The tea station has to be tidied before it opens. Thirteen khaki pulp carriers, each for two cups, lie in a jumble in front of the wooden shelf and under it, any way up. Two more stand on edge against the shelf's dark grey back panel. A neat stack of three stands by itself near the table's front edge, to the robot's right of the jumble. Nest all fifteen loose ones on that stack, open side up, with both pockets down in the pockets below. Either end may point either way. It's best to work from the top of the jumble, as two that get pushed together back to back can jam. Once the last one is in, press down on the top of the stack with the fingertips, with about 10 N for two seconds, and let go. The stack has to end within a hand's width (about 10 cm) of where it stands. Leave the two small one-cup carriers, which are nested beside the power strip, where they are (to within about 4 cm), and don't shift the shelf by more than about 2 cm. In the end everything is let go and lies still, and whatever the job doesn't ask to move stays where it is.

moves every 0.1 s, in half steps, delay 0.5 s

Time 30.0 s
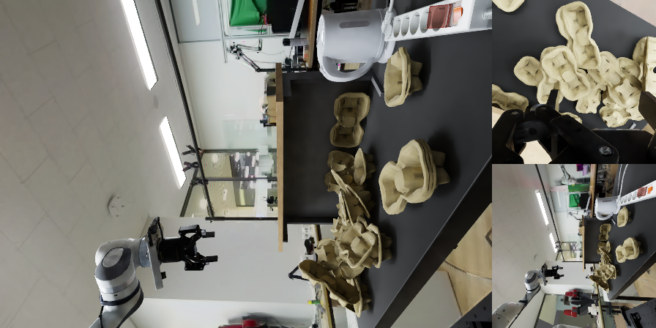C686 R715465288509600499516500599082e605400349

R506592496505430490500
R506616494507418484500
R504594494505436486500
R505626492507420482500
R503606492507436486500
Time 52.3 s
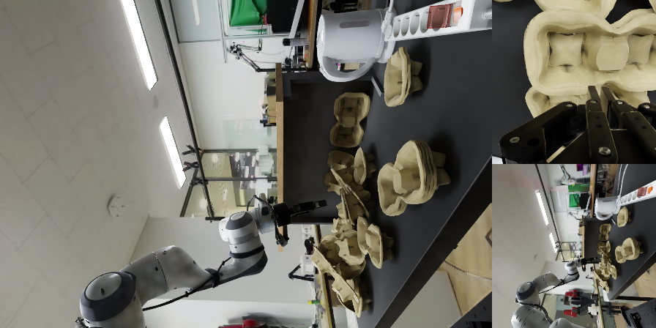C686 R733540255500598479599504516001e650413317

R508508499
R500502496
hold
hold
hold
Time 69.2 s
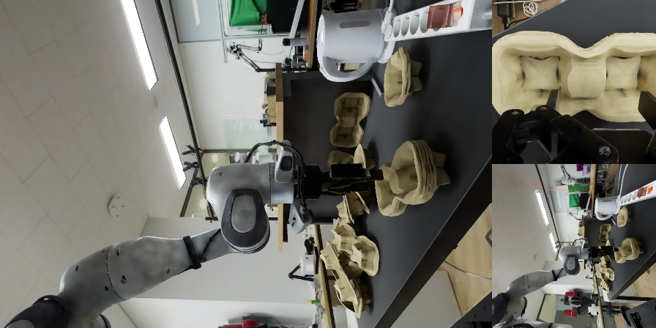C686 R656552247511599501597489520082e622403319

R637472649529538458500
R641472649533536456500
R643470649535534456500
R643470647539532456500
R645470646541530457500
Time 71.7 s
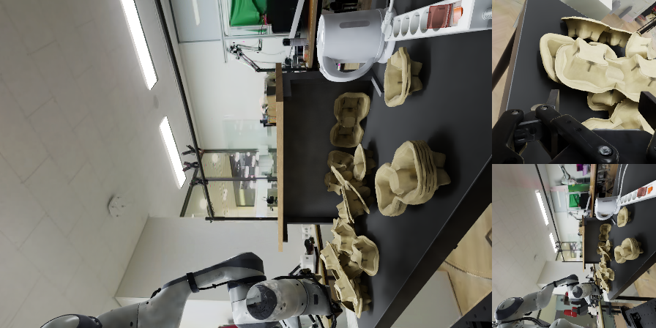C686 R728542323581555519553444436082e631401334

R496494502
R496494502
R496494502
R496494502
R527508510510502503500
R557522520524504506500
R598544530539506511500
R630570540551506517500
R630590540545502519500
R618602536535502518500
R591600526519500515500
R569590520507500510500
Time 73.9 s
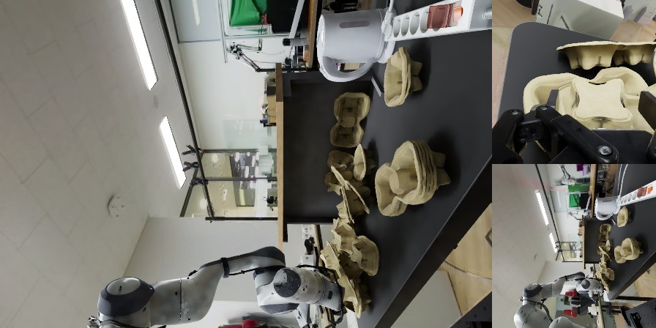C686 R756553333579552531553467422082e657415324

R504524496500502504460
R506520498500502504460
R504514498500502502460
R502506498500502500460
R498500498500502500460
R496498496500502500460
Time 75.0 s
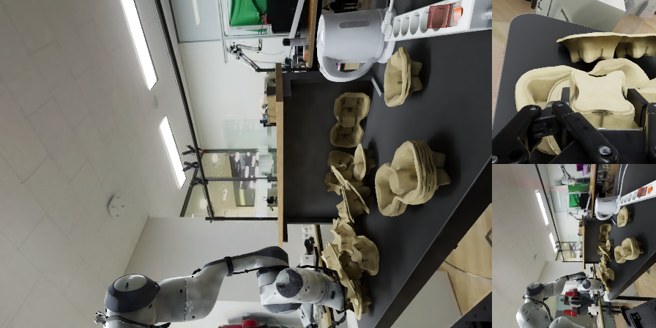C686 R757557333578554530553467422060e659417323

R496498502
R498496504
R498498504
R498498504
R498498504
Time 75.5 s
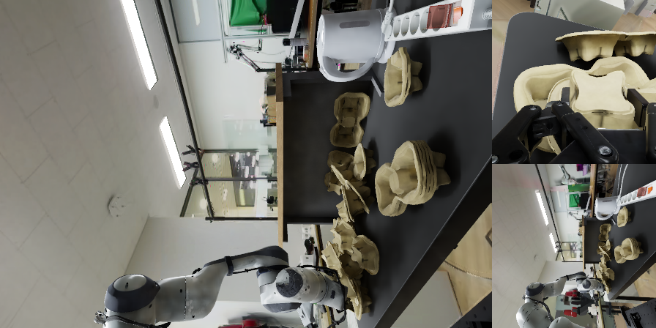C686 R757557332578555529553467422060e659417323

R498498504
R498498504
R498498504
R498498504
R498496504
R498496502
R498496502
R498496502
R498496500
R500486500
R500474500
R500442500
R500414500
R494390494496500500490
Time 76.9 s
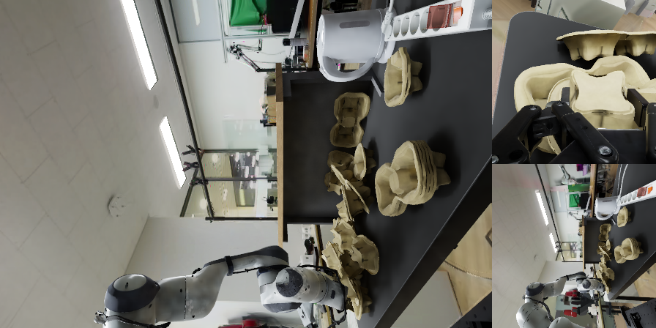C686 R756557332578555530553467422060e659417323

R487378487490498499490
R466380462470484496490
R448386441454470491490
R426396407431452484490
R411404382415440479490
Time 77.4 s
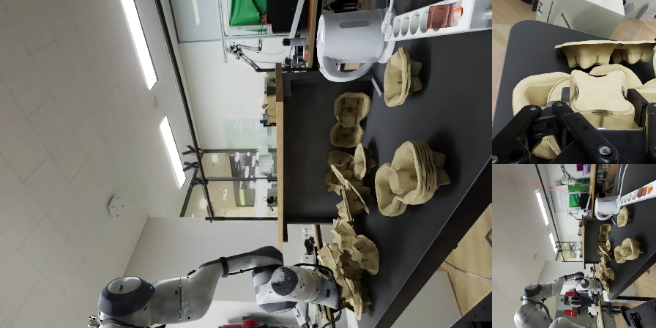C686 R757550332578554531554466423060e653413325

R402418365405430474490
R400428365402422470490
R402448371404416468490
R406464374406412468490
R410486374408410468490
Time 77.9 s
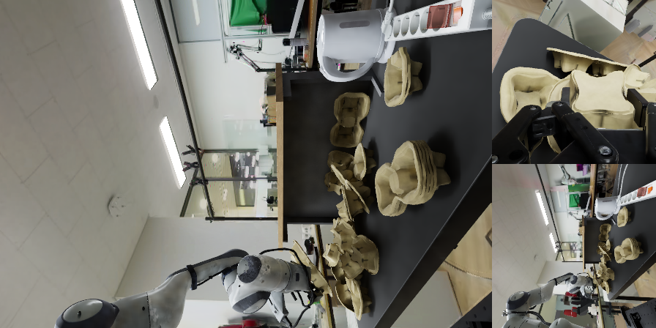C686 R747530318573560532568438461060e635403332

R414502372410408468490
R416524370412406468490
R420542367412404468490
R427566363416402471490
R461556393441430478490
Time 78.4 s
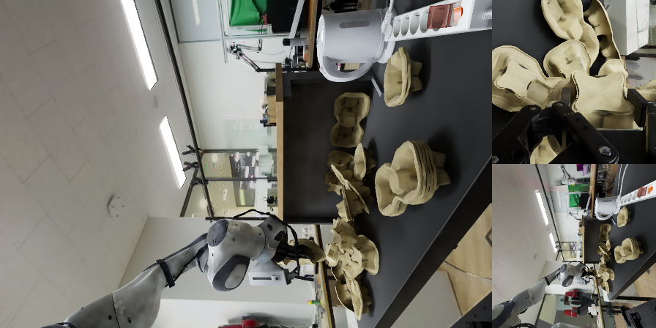C686 R726524293566568531553428544060e622400332

R465572386443428480490
R464590381441422480490
R454608369435412476490
R462614379447426479490
R471618394459442483490
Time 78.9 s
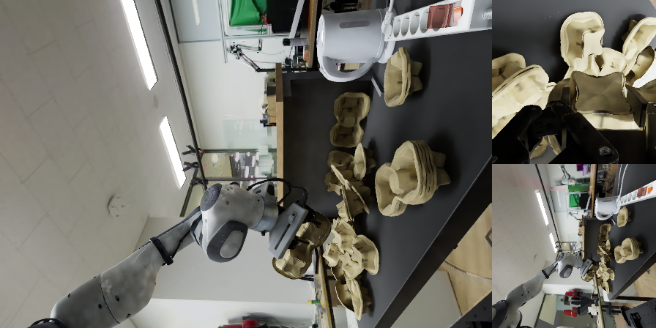C686 R707532272560573531501461592060e623402324

R493608425475464490490
R509596448486480495490
R521576461492490497490
R526562466494498498490
R526544464494502496490
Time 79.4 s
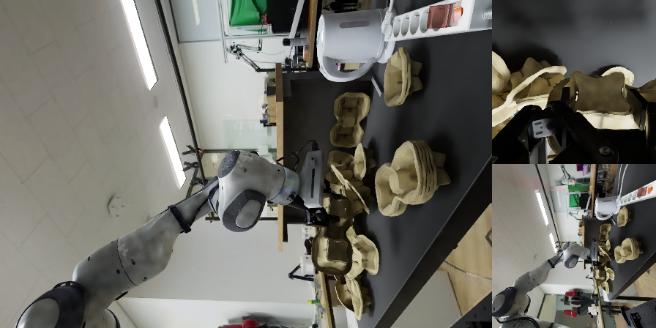C686 R696548257556577531458494590060e630407310

R524534463492504495490
R522522463492504495490
R522516463492506495490
R522512463492506495524
R522514463494506496524
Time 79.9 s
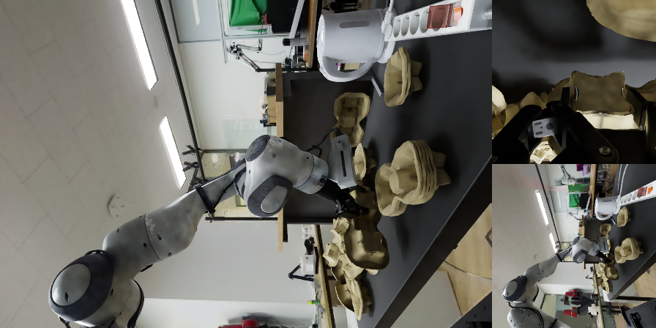C686 R695562256552578535448496585060e637415299

R520514463494506496524
R520514465494506496519
R516504463494506496507
R513494461494506496500
R497468454494506496500
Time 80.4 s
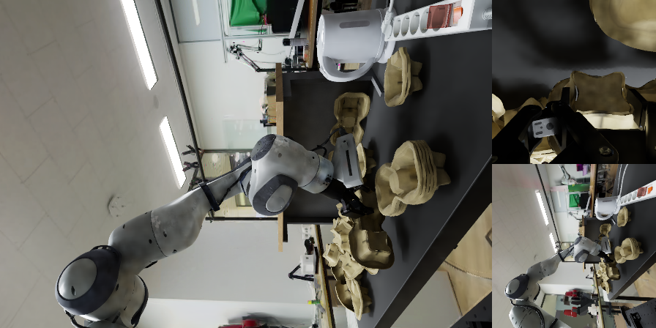C686 R695563255552578535448497585070e638416298

R483442449494504496500
R471416446494504498500
R465398448496504498500
R480378469491504509500
R495368492485504521500
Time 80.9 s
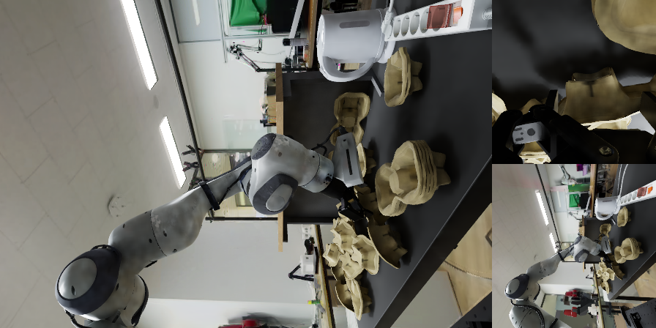C686 R694562253553578534448498586084e636415299

R520358525473504540500
R530388532474504536500
R545388545467504542500
R536418536472504532500
R538436536467506542500
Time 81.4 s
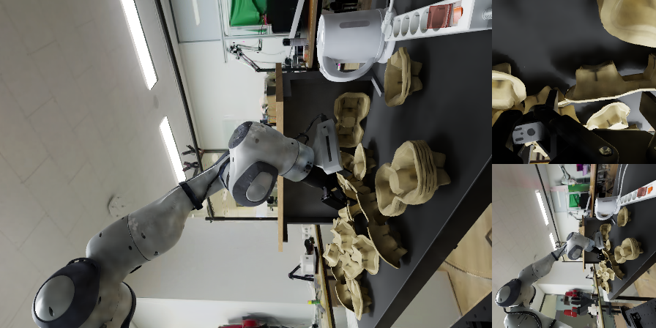C686 R688546247547582531448497585084e629408308

R533458524472506532500
R544462531465506542500
R543470523470504532500
R552496535465504544500
R546502527474504532500
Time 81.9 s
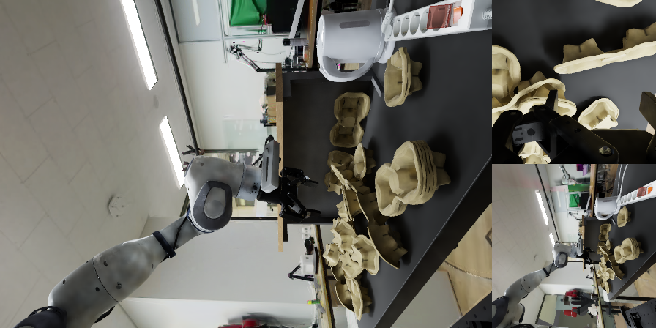C686 R692530255523595519447496585084e622401324

R558524540467504548500
R563564542464504556500
R577604545462504564500
R584612539471504550500
R579610525482504537500
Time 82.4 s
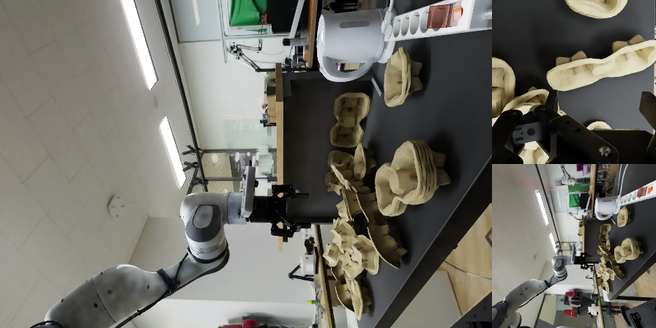C686 R695527264491600496449499586084e625401329

R562576500491504521500
R545538485495504510500
R537510480
R531494486
R529490490
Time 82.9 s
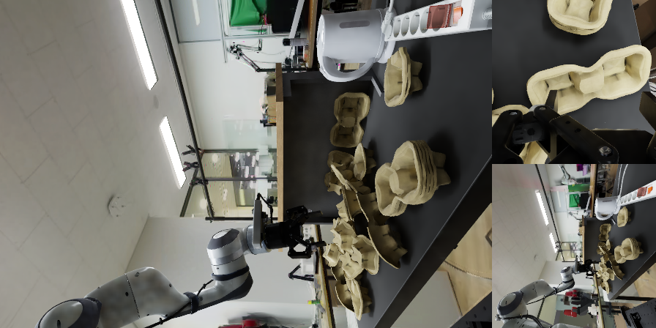C686 R700541274460589477449500586084e636405325

R526494494
R522496495
R516502499
R510506503
R504510502
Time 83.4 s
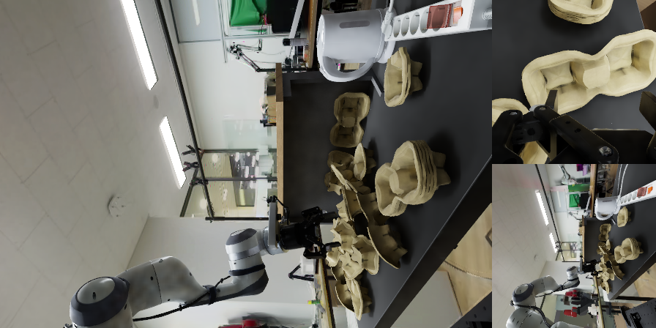C686 R703546272456586476450499587084e646410319

R502508502
R500506500
hold
hold
hold
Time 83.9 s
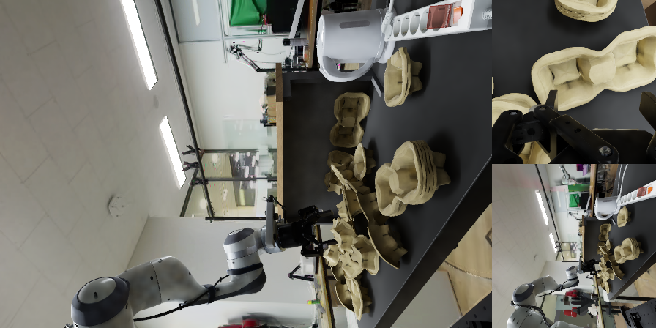C686 R706545272456586475451500587084e647410320

hold
hold
hold
hold
hold
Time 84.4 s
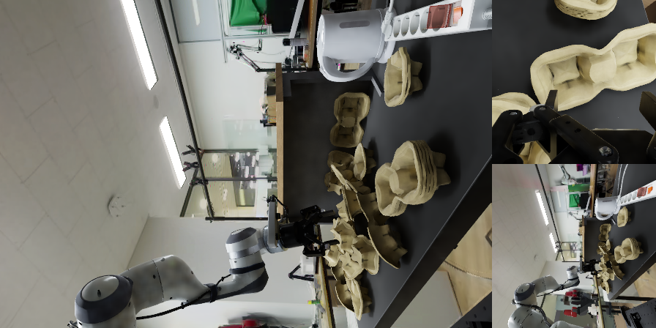C686 R706546271456586475450500587084e648411319

hold
R477520511498478502500
R455542519496458502500
R428578521496442506500
R408602524498436506500
R414602504500456504500
R429600483502480500500
R456582475504496496500
R476570472504502496500
R487556481504502496500
R497542488
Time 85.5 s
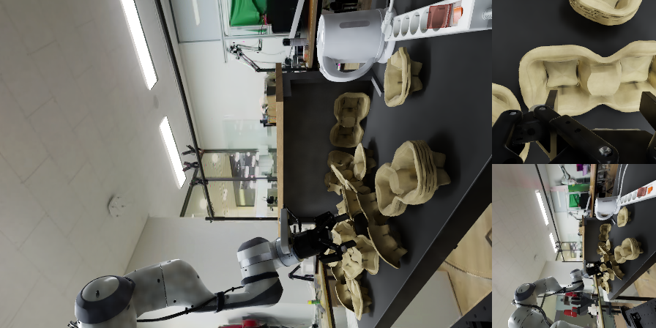C686 R696558272462583459428500569084e649412319

R503528492
R504520496
R506514498
R506510500502498494500
R506510500
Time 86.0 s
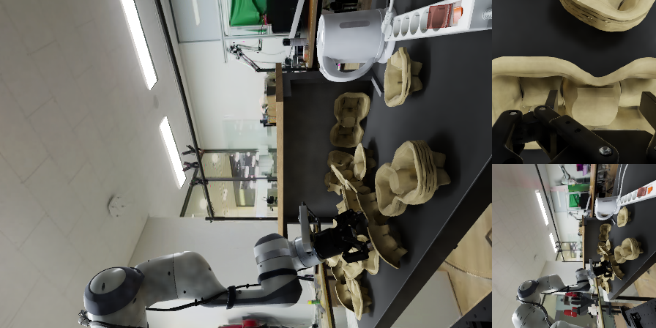C686 R688569268461583460427499569084e652415315

R504512500
R502510500
R502510500
R500510502502500496460
R496510504502500498460
R496508506502500500460
R496504506502500500460
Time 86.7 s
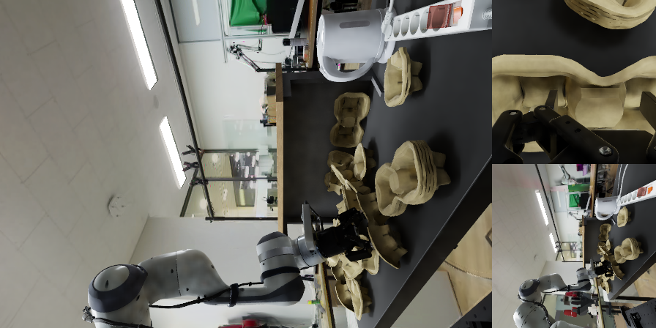C686 R689570267462583460427500568084e653416314

R498500506500500500460
R498500506500500500460
R498500506500500500460
R498500506
R498500506
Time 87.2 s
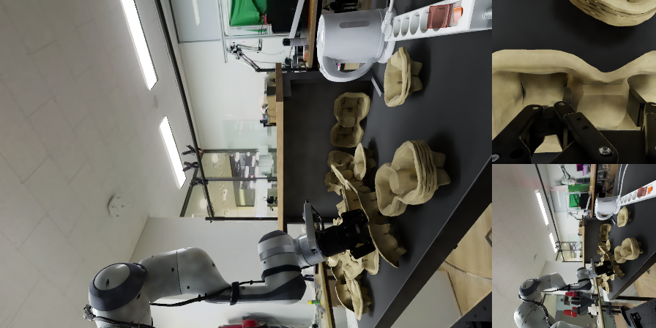C686 R690571267463584460427500568057e653416313

R498500506
R498500506
R498490506
R498478506
R498446506
R498412506
R490378499498506496490
R480352495496512494490
R459334485491534479490
R439328480486554465490
R416332471481580449490
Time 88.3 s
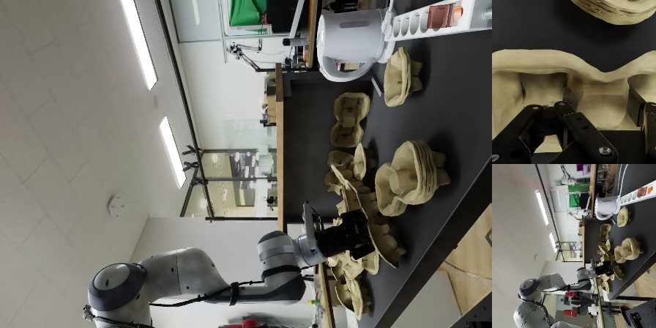C686 R691569267465584460427501568057e650414315

R400340464478600436490
R394368463481612427490
R398396465483618423490
R402438466487622423490
R408470466491624423490
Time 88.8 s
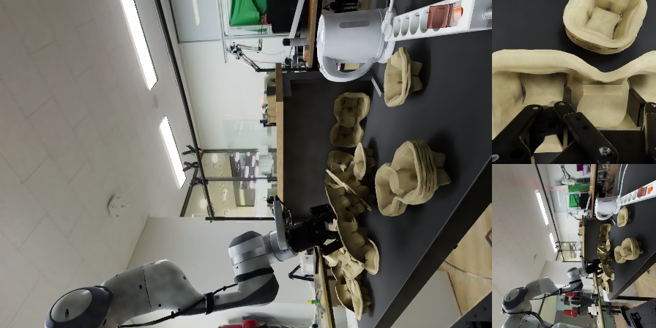C686 R687545262469587462446517582057e633404325

R414512464497626426490
R416542461503626426490
R424570459506618434490
R431588457510612441490
R452582465511586457490
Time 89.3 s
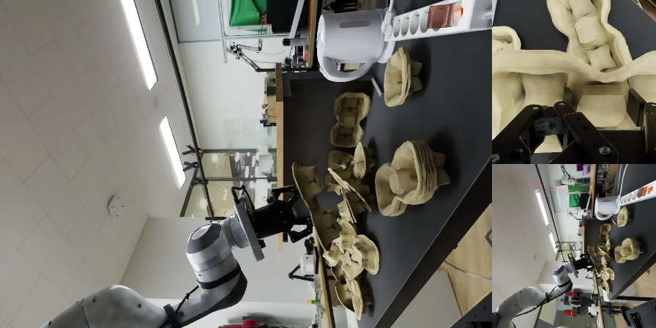C686 R666529251486594468538535586057e611399338

R468572468510564469490
R488544475507538482490
R499520480503520490490
R505500482500510496490
R507490480498506498490
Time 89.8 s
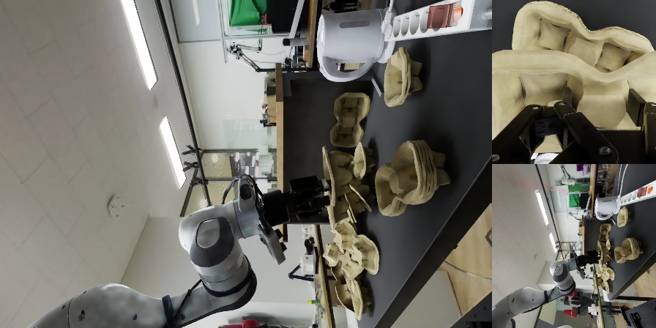C686 R651542246504597475592506539057e610399334

R507486480
R507486480
R507488484
R505492490
R502498498
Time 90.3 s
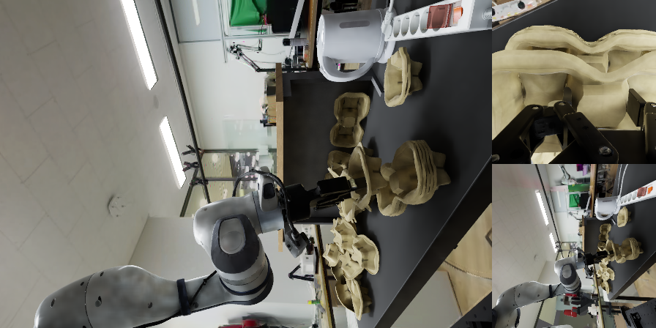C686 R650548245506597477596501528057e614400326

hold
R500502504
R498502504
hold
hold
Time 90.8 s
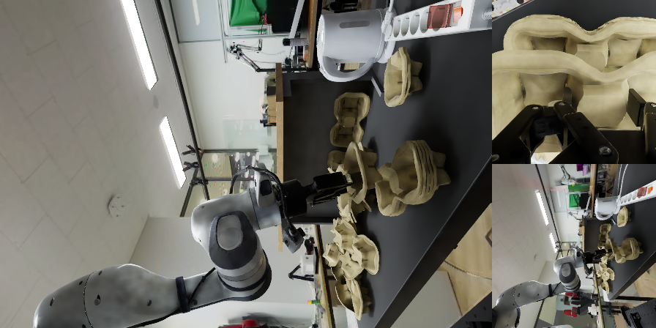C686 R651546242507597475596500527057e614400326

hold
hold
hold
hold
R496514500506500500490
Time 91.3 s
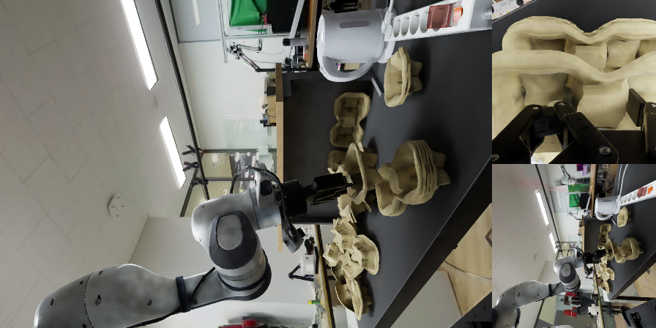C686 R651546243506597476596500527057e614400326

R492530497512500501490
R492548497512498501490
R492564493512496503490
R495578492508498505490
R497586488
R499582486
R501574488
R495562488
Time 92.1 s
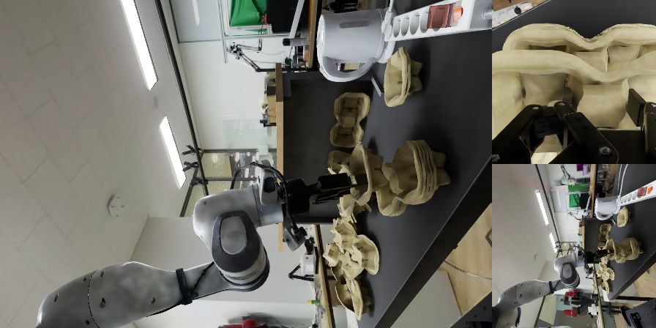C686 R649551244507598483597498526057e618401322

R493548486
R493534486
R493524488
R495516490
R497512490
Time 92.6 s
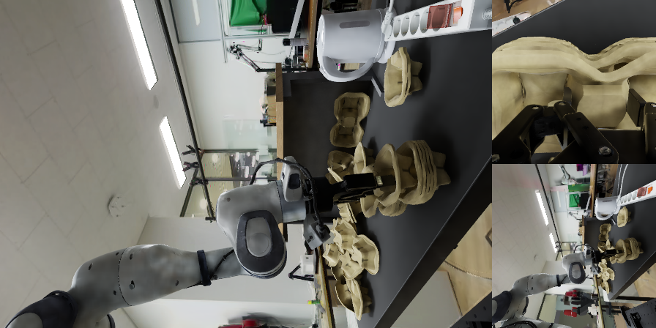C686 R650563244505599485597499526057e625405312

R497510492494498498525
R497510492494498498525
R495512492496498498525
R494512494496498500520
R492494497498498500508
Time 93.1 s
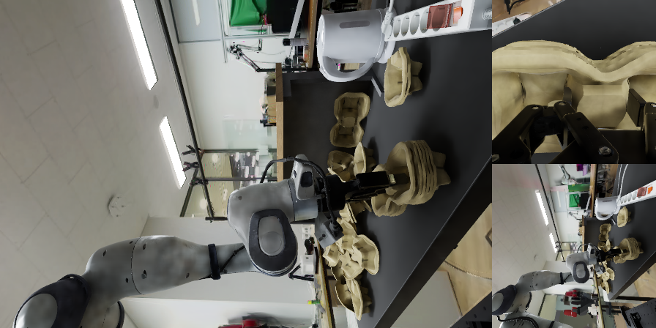C686 R650566244504599486597499526057e627408307

R496476498
R496436502
R498398506
R517362523500494500500
R533338540502494498500
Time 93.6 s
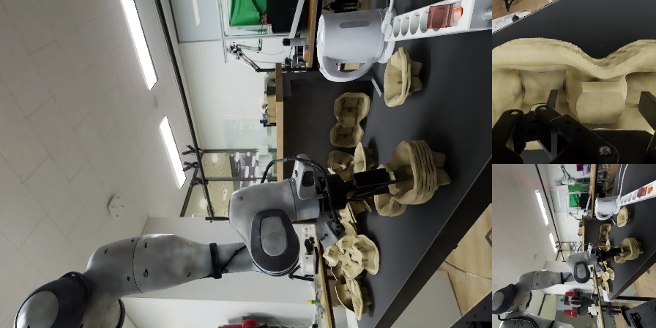C686 R650566243505599485596499526082e627407307

R560312566506490498500
R575296583506484500500
R588286592506480502500
R594282592504478504500
R597296586502478504500
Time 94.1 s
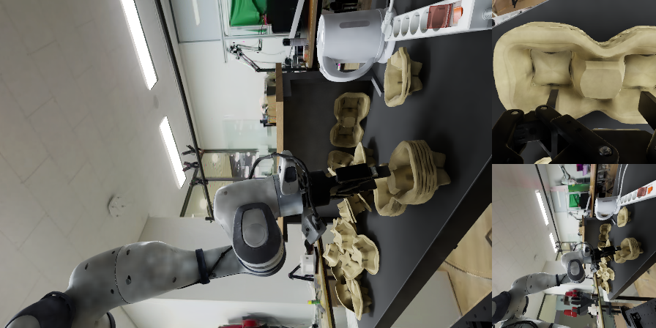C686 R651553241504599485596501529082e619403319

R599312583502480504500
R601336579502480502500
R601354575502482502500
R604372573500482502500
R604384571498482502500
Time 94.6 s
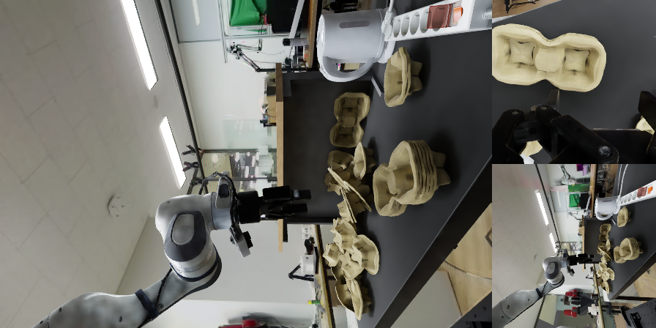C686 R671511259505600491590500544082e598400346

R604398569496482502500
R604412569496482500500
R606430565494482500500
R608446561494484500500
R603464555494486502500
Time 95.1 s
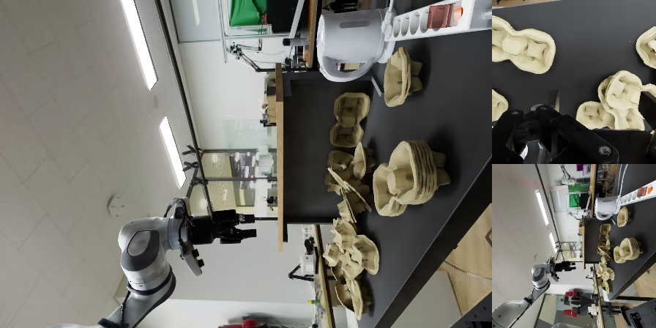C686 R692484275507599493581499558082e592402352

R597478550492488501500
R576490533494492502500
R557496518494496500500
R534498498
R521498487
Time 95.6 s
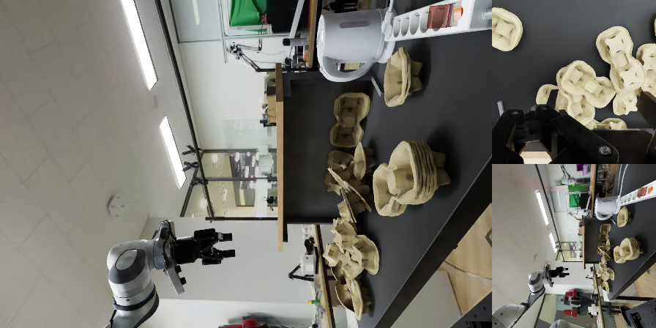C686 R711471290511599489571500571082e595401351

R513498483498506500500
R511500483498506500500
R509500485498506500500
R507502484
R503502488
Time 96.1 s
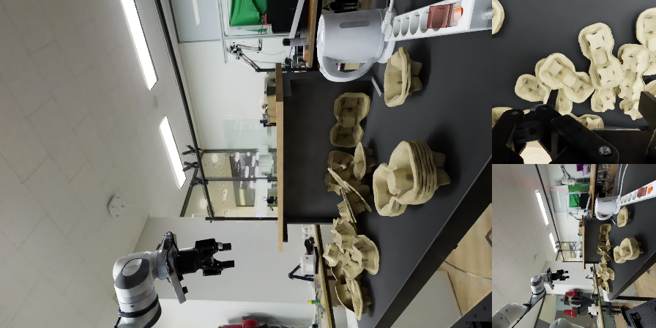C686 R718470296512599489567501575082e599400349

R499500490
R495498492
R494498496
R494498498
R496498500
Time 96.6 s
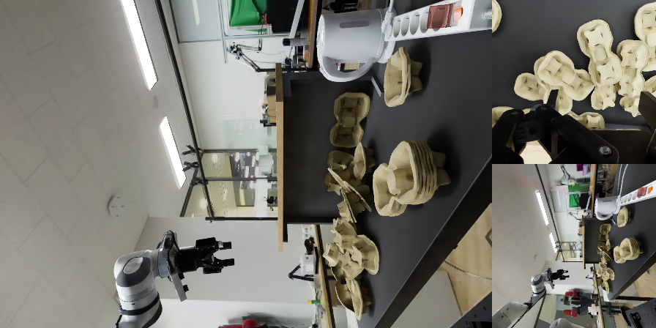C686 R720470295512599489568500573082e600400349

R496498500
hold
hold
hold
hold
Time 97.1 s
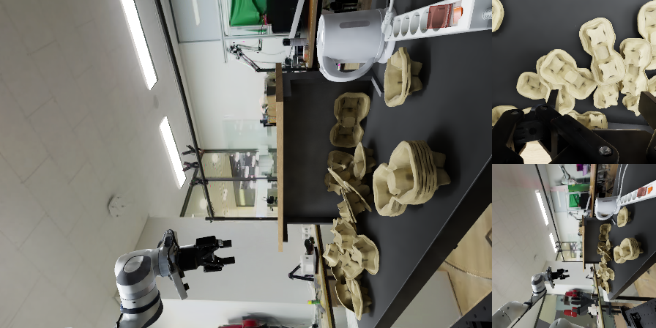C686 R720470293511599487569501573082e601400348

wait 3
R496506498500506502500
R496514496500510506500
R495538488499524510500
R495562484503534516500
R498600476511548517500
R500628468517556513500
R502656462528560506500
R506672462534562496500
R508690468551564483500
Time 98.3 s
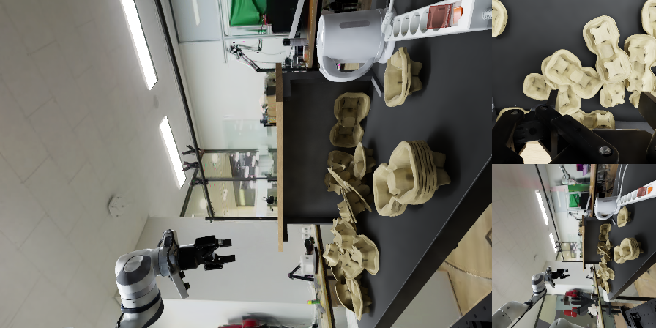C686 R719472292508599486576503565082e603400347

R506698472562566474500
R504712472576566467500
R502720468585564461500
R504716466587556459500
R506710462587550461500
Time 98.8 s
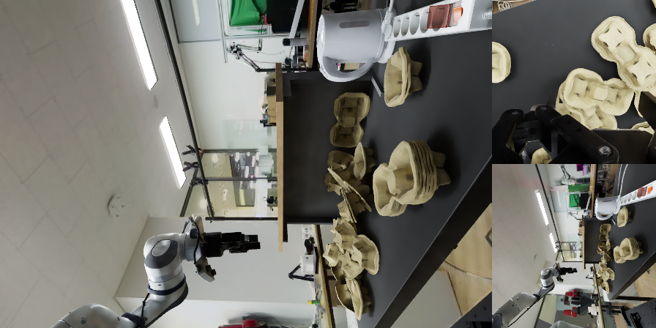C686 R718497285503600500594498533082e615399339

R512668469570536468500
R520624475556524476500
R531566484533514482500
R535524492517508487500
R532498500507504490500
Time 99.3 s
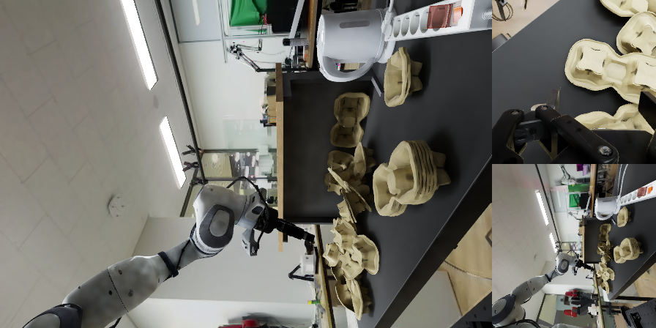C686 R716538280536580547593469481082e632406319

R526488506505502492500
R520488507502504494500
R513492509504504494500
R509496509
R504498506
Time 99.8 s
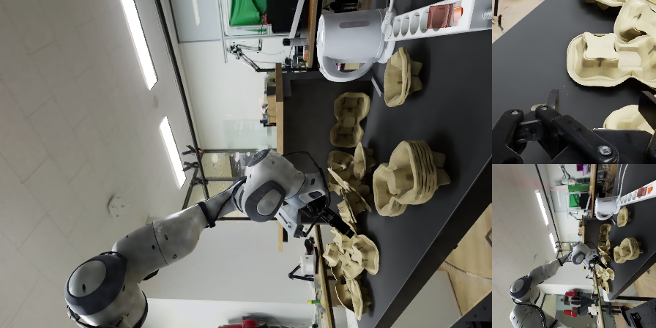C686 R717551277545568557589468469082e643415303

R500502504
R498504504
R496504504
R496504504
R496504504
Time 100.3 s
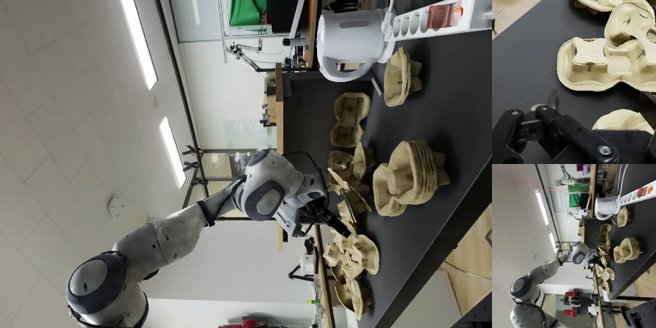C686 R719550277547566558588467466082e643415303

R496504502
hold
hold
hold
hold
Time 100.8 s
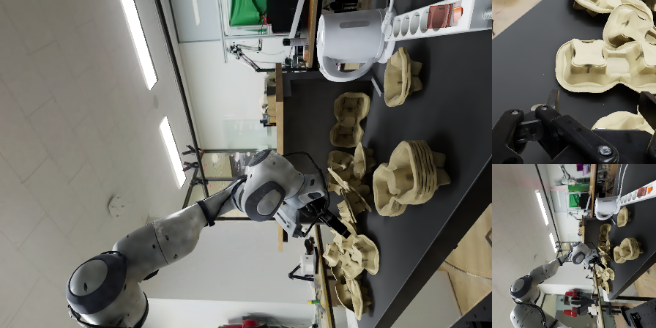C686 R720550278548566558588466467082e643415303

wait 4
R519516523
R533532548498500502500
R553554580
R568574601496500506500
R564580594498500506500
R557578580498500506500
R541566551
